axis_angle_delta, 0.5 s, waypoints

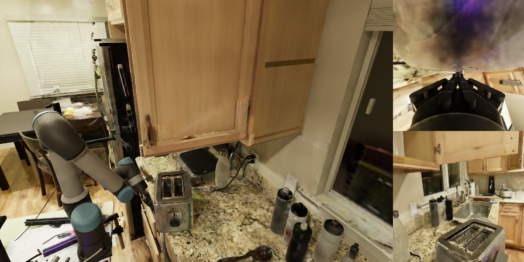R 299 59 53, 31 -59 -74, -27 -80 53, 1. Camera 127 -846 919, 39 82 -42, 90 -43 0

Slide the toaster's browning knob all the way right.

position: -0.6 -1.7 0.1; rotation: 0.06 -0.62 -0.78 0.2; gripper: 0.0
